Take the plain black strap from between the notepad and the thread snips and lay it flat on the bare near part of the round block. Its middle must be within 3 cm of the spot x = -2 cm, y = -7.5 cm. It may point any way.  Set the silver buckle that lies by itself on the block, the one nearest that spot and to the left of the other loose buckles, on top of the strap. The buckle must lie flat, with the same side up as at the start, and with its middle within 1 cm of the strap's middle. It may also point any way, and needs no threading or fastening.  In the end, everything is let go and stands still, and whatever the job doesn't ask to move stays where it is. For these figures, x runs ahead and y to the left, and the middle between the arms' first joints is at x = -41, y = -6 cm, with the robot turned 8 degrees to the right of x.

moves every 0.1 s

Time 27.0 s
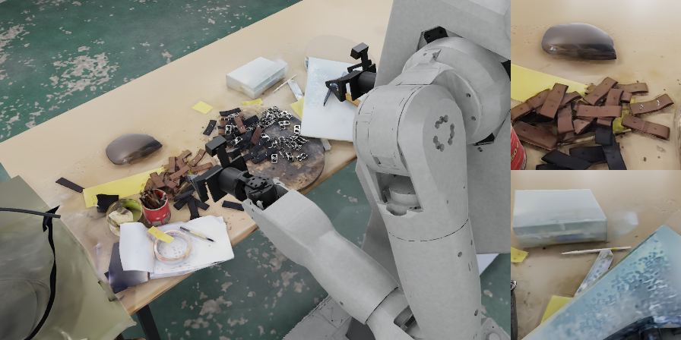C549 R559728533438537569575502566089e661715411 L470727446437536569573499568089e582714333

L501500500497504502460
L502501501495508504460
L504501501492514506472
L505502501489518507493
L504502501489518508500
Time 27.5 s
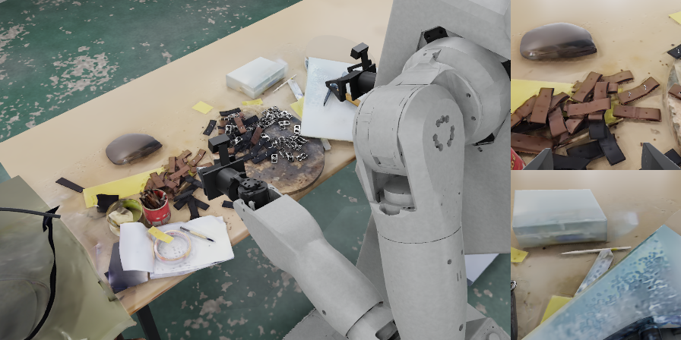C549 R559728533438537569575502566089e661715411 L472727447449540576585511551045e569713322

L503502500492513506500
L503503501491513506500
L505504502490517507500
L504503502490518508500
L498501499492512507500
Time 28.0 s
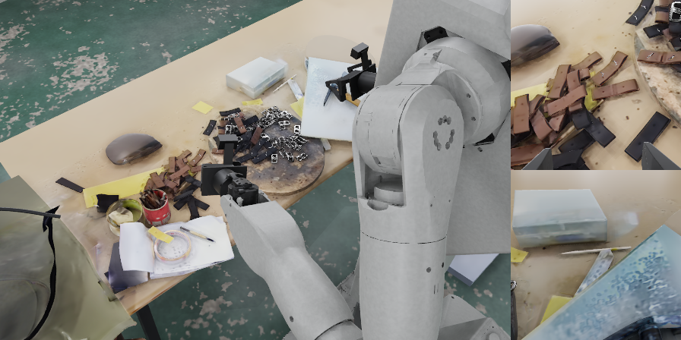C549 R559728533438537569575502566089e661715411 L475728447465548580593525526046e552708311

L500502500492513507500
L506505502491517507500
L505506501488520508500
L499505500488519510500
L499504501488520510500
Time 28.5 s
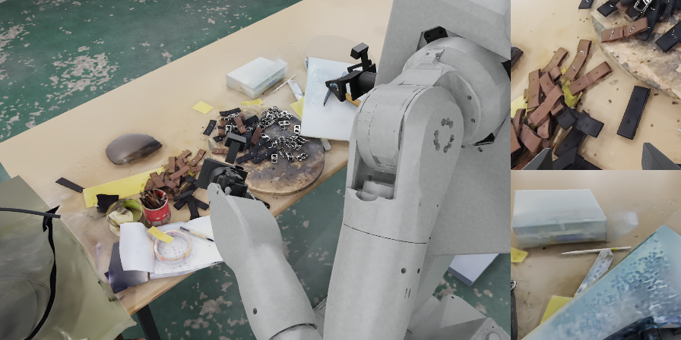C549 R559728533438537569575502566089e661715411 L478730447481558579593538494046e530700304

L501505502488521509500
L499505501488521510500
L497505501489520510500
L497505501490519510500
L497505502490519509500
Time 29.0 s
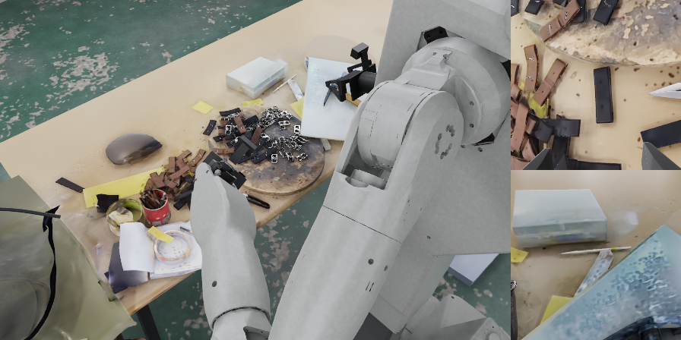C549 R559728533438537569575502566089e661715411 L482735447502574567575544450046e504688304

L498504503490519509500
L496503503490519510500
L495503504490519510500
L496504504490519509500
L496504505490519509500
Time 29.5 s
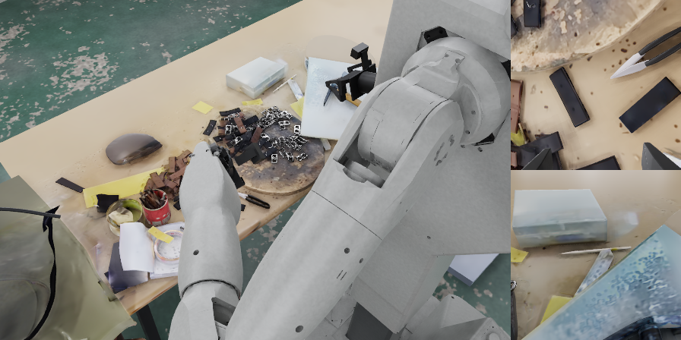C549 R559728533438537569575502566089e661715411 L485739446511587547545538419046e489683312

L496504506491519509500
L496504506491519509500
L497504506490518508500
L498505507491518508500
L499505509491519508500
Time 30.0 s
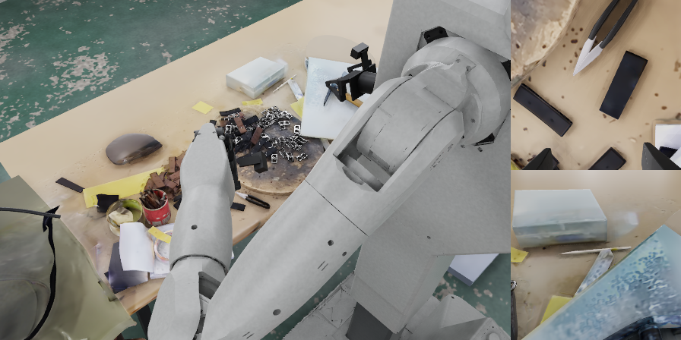C549 R559728533438537569575502566089e661715411 L485743445511596527513525404046e482684322

L499507507490519508500
L499506508491519507500
L499507508491519507500
L499508507491519508500
L500506507494515506500
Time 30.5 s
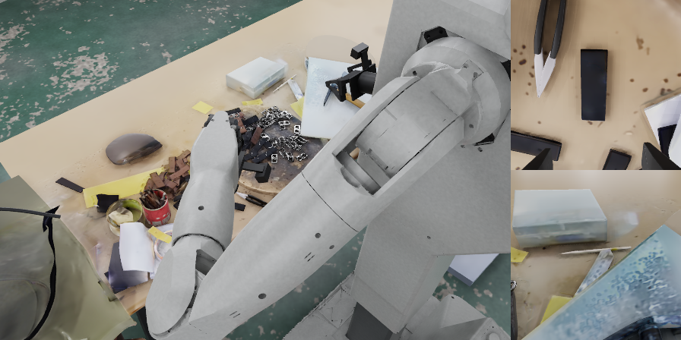C549 R559728533438537569575502566089e661715411 L486748445503600503474503403046e479687335

L500503507496510503500
L498501505498505502500e493496510
L498500505e493495506
L496498504
L496498504
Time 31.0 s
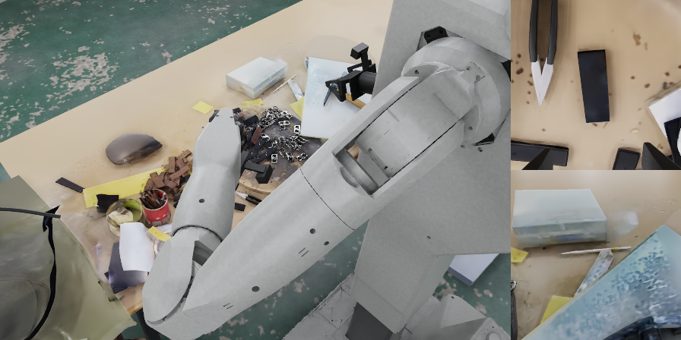C549 R559728533438537569575502566089e661715411 L486749446500600499467499406046e477687338

L499501502
L500501502
L500501502
hold
hold
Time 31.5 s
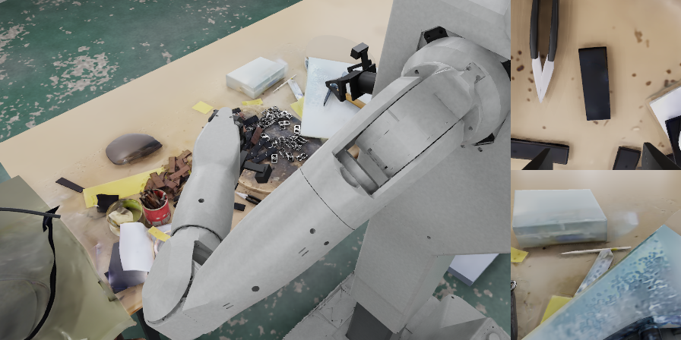C549 R559728533438537569575502566089e661715411 L485749446500600500467500405046e477687338

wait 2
L502509500500498500494
L505519500500496500494
L506524499499496500500
L508523498499497499500
L505519499e501502502
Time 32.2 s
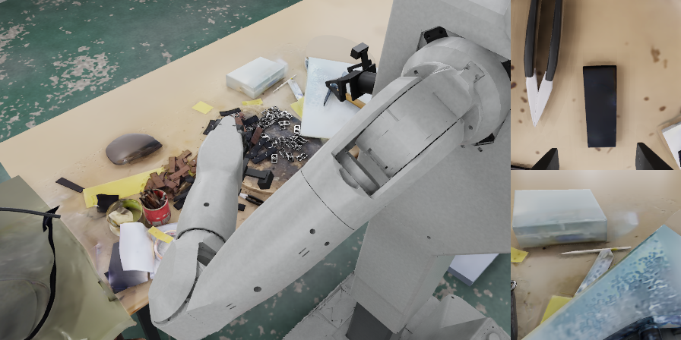C549 R559728533438537569575502566089e661715411 L486756446500600500472500404039e479690339

L503514499500498499500e499500502
L500509500
L497506502
L499507500
L500506500
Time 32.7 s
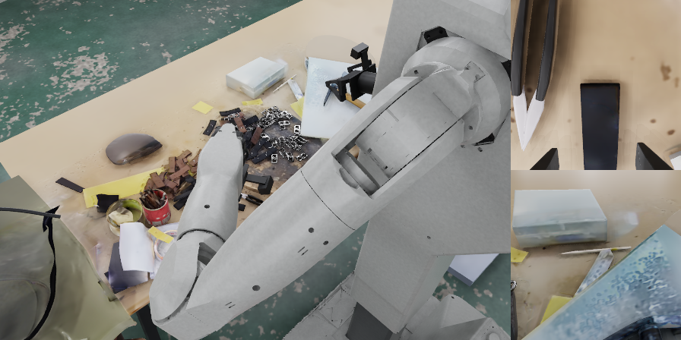C549 R559728533438537569575502566089e661715411 L486761446501600500474500403039e479690339

L502506500
L502508500
L502507500
L501504500
L502501500
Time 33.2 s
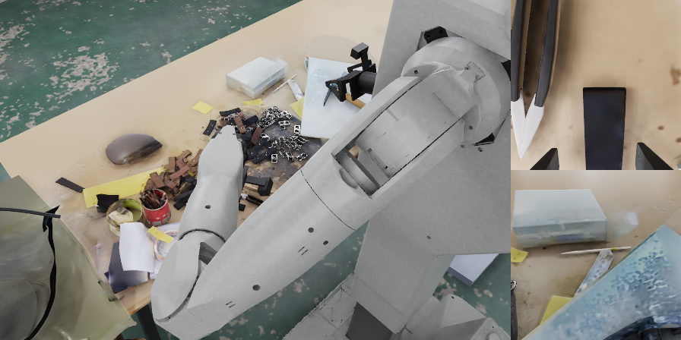C549 R559728533438537569575502566089e661715411 L486763447500600500474500403039e480691340

hold
L502501499
L502501499
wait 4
L500502500
L500504500
L501505500
L500506500
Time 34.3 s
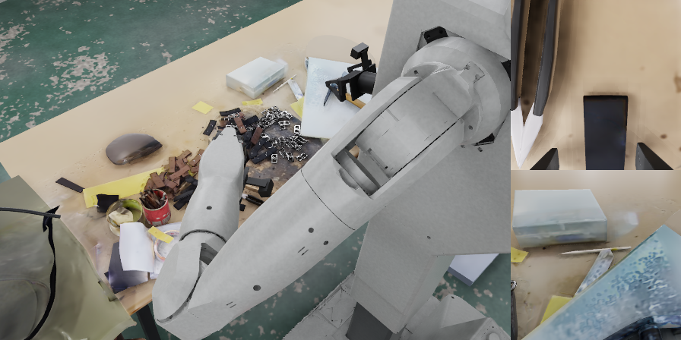C549 R559728533438537569575502566089e661715411 L487765447500600500474500403039e480691340

Re506500505 L500503500500500500471
Re506500505 L500501500500500500471
L500501501500500500485
L500501499500500500493
L500501500500500500493
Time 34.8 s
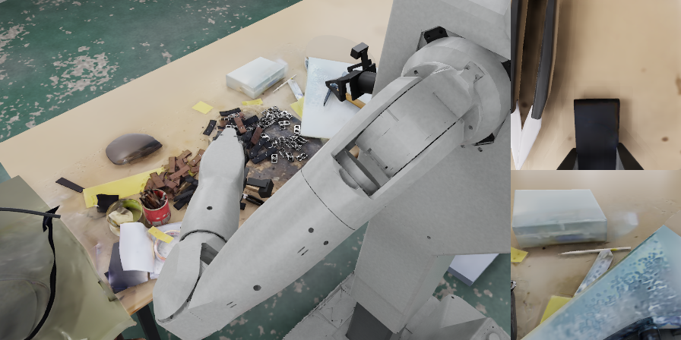C549 R559728533438537569575501566089e663715413 L486765447500600500474500403018e480691340

L500501500500500500493
R498500498501495496460 L502493501
R496500495503489493460 L503485502
R495500494505484489471 L510476508
R497499495506482487491 L518470514500502500490
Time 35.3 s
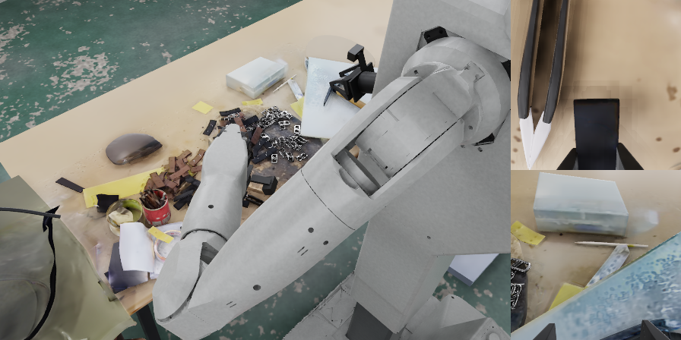C549 R557729530432542560563492577044e671714421 L490761447500600498473498404018e480692341

R496499495506481486500 L526470525
R494498494506480486500 L535474532502502500490
R494497494506480486500 L541482534502503500490e500510537
R494497495507479486500e530485561 L542488534e500508540
R494498495507478486500e528482564 L536492535501502501490
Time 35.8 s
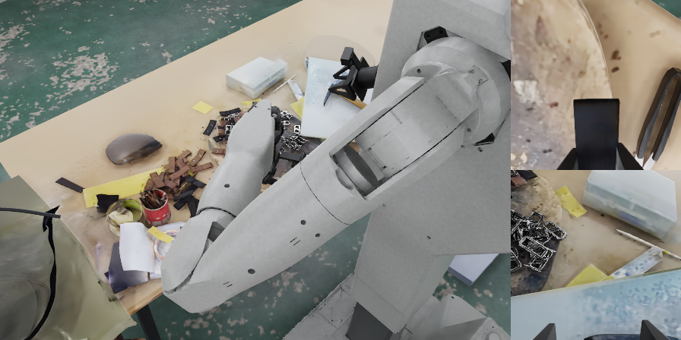C549 R554729526425553541532476591044e685709445 L509753460501600499470499405018e481696355

R494498494507478485500e524479568 L535496537
R494498494508478484500e521476571 L527507526501502500490
R495498494508477484500e516473573 L520513515e500501521
R495498495508476483500e511471575 L506514505e492494511
R495498496508476483500e506469575 L494509503
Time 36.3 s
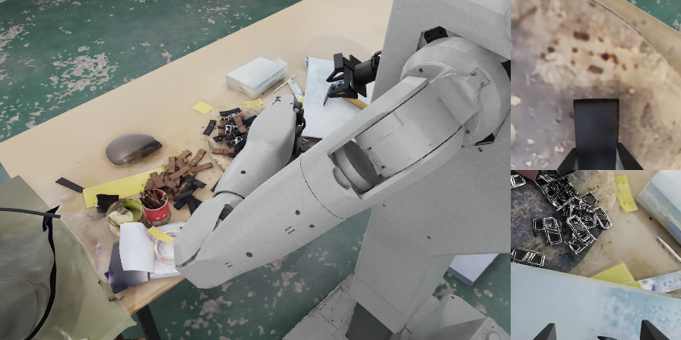C549 R552729521428566521495465594044e692701471 L521759469502600499467500406018e484700367

R495497497508476483500e500467574 L490502505
R495496498509476483500e495467571 L495505501
R495496501509477484500e490469566 L497504500e492493503
R495496502509477485500e485472560 L498503499e490492504
R495496502508480486500e483477550 L495499501
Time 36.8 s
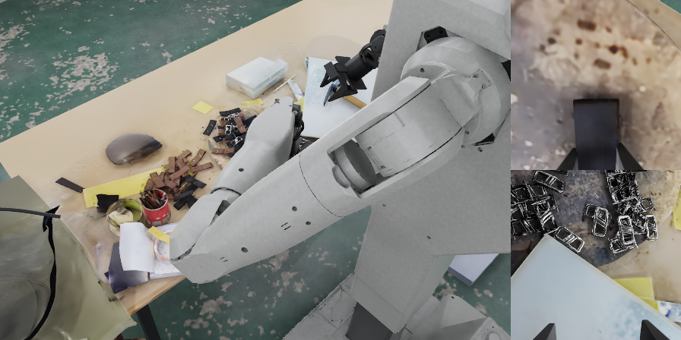C549 R549730516441580505456463582044e689690495 L520761470501600500467500406018e482698368

R495495501507481487500e481481542 L493499502
R496494504505488492500e486488528 L497500500
R496494507504494497500e493493515 L498499499
R498496506 L498498500e496496502
R501501502 L498498500e496496502
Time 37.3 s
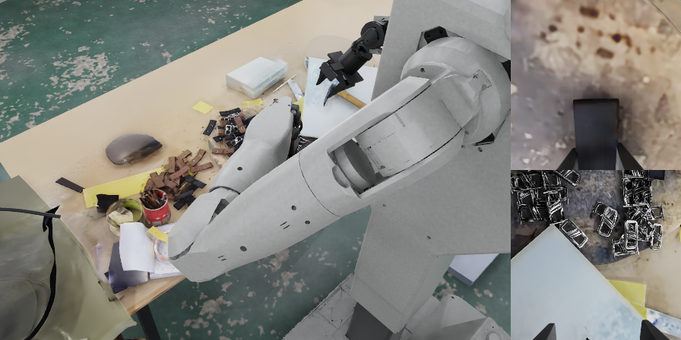C549 R548728517447585502442462573044e685686505 L519761470500600500467500406018e481698368

R501502500 L497497500
R501502500 L498499500
R501501500
hold
hold
hold
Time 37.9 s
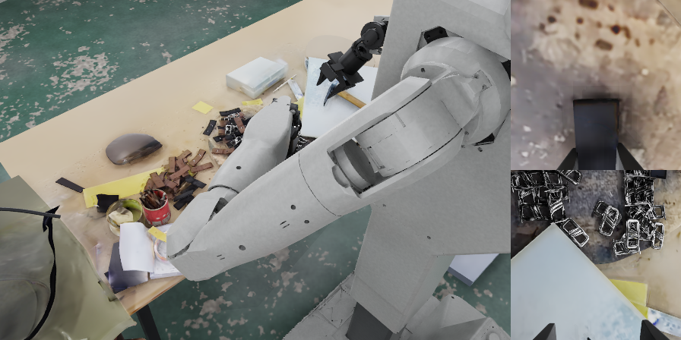C549 R548728517447585502442463573044e685686505 L518761470500600500468500405018e481697369

hold
hold
hold
R501500500501496497500 L500499499500500500515
R501501500502492494500 L500499499500500500515
R492498496503491494500 L499491499500500500511
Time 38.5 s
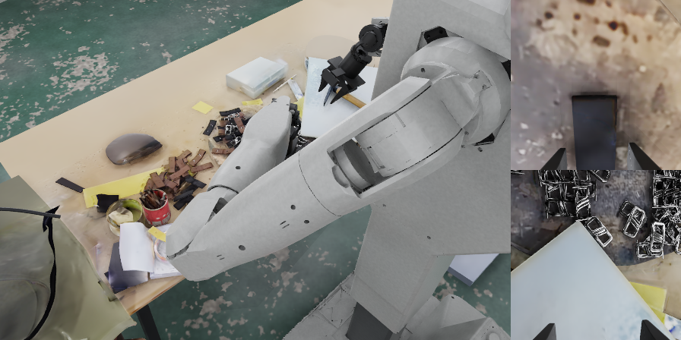C549 R549731515453588498434467567044e682685507 L518761470500600500468500405031e480696368

R481493494504491495500 L499483499e489489502
R471494482503491495500 L493474492e482482496
R464495475502491496500 L484466488
R458495471502490496500 L473467475
R456496470503490496500 L469472465
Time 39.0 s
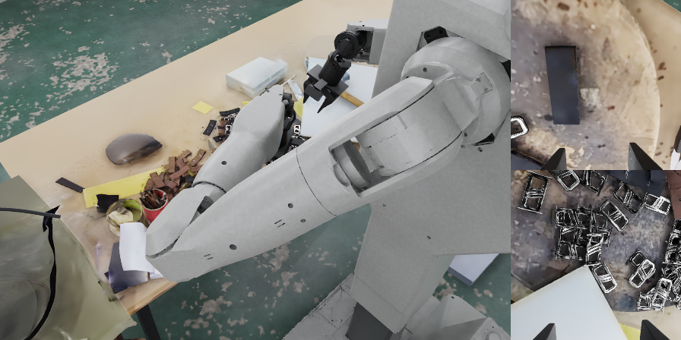C549 R539732505464593495421472555044e667690512 L514748465501600501468501405032e473689364

R456499471503491496500e442521502 L465479457e476465456
R457501470502491496500e443520498 L463484455e479462453
R461504472502490496500 L461487455
R467508473502490495500 L458487454
R471508481503491495500 L458491450e493460445
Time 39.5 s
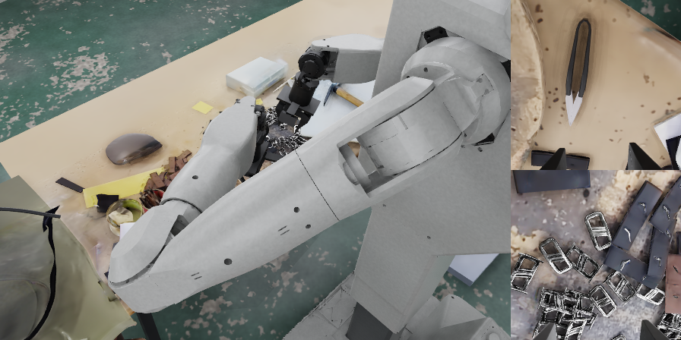C549 R522738489477597494409480537044e641698512 L496740444500600501468501405032e465672341

R475509485503491495500 L459493447e496459445
R481509489503490495500 L465496452e500463452
R485510491502490494500 L469498457e502468459
R489509494502491494500e474490510 L482499474
R490509496503491495500e476487512 L495501489
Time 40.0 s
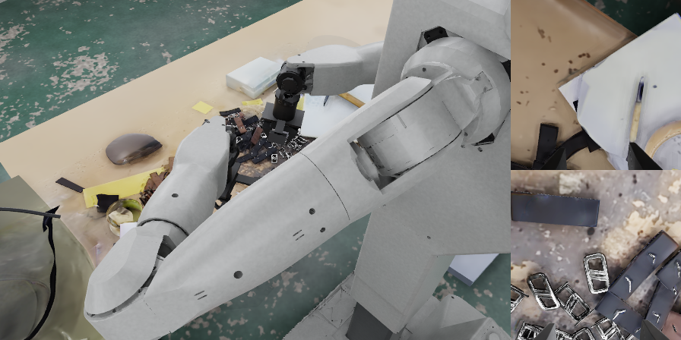C549 R516746483489599496402491519044e627697514 L481738427498600500469499405032e465658323

R492504501503490495500 L505501501
R492502504503491494500 L505501501
R494502501503491494500 L504500501
R495501498502490494500e479485512 L503500501
R497503499501494497500e486485513 L502501500
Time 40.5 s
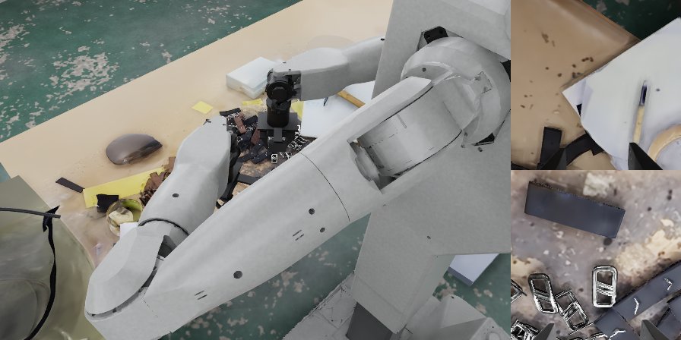C549 R516749483501600498400501502044e619693517 L482738427499600500469500405032e465658323

R494503505
R493503505
R499506501
R500505498e496492507
R500504498e496490509
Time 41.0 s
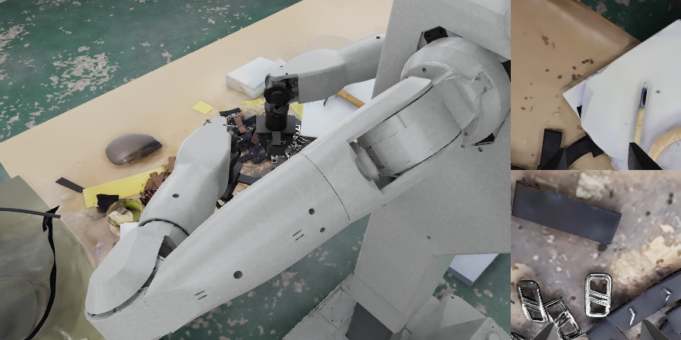C549 R516753482501600499400501501044e617690520 L482738427499600500468500405032e465659323

R498498502
R494494507
R497497503
R499498501
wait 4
R498506498500501500492
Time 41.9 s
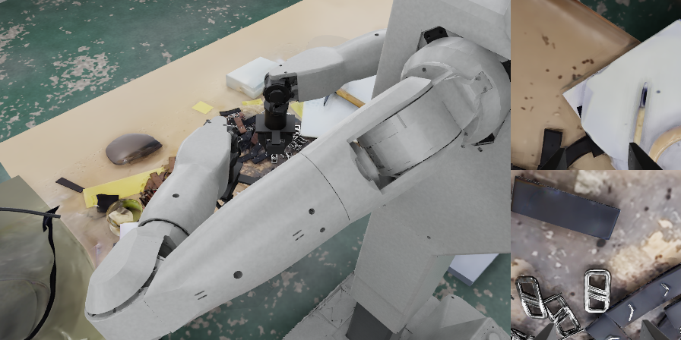C549 R514752484500600499400500502043e616689521 L483738427499600500468500405032e465659323

R498512496500502500492
R499514494500503500500
R500509492
R501509493e496497502
R500508497e495495503
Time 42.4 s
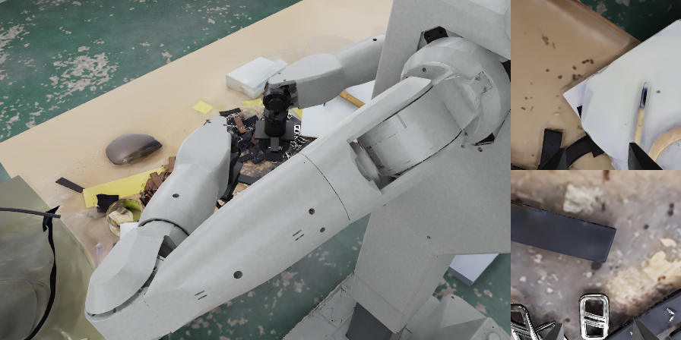C549 R515757482500600499400501505036e615690520 L483738427499600500468500405032e465659323

R499506501
R496503502
R498505500
R499507498
R500506498
